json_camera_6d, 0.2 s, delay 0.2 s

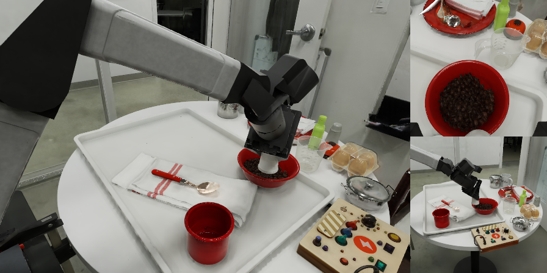R 144 43 565, 36 24 90, 87 25 -42, 37. Camera 449, 4 -86 -50
{"arm": {"position": [0.144, 0.043, 0.565], "rotation": [0.327, -0.937, 0.119, 0.874, 0.252, -0.416], "gripper": 0.037}}

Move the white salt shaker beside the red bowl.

{"arm": {"position": [0.173, 0.079, 0.559], "rotation": [0.203, -0.967, 0.152, 0.960, 0.165, -0.227], "gripper": 0.025}}
